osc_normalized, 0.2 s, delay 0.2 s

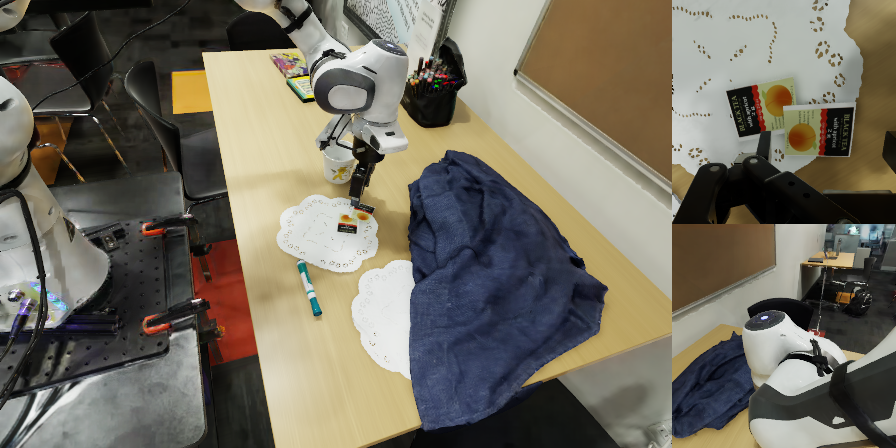R 598 109 58, -5 -6 -100, 63 77 -8, 83. Camera 274 -465 654, 29 62 -73, 94 -34 8

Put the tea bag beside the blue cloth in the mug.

[0.000, 0.000, 0.000, 0.000, 0.000, 0.000, -0.89]
